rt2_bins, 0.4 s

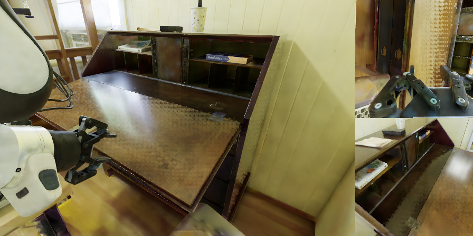R 180 -349 9, 82 18 -54, 53 11 84, 58. Camera -9 -693 285, 72 50 -47, 57 -82 1

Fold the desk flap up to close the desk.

0 129 128 116 127 127 128 50
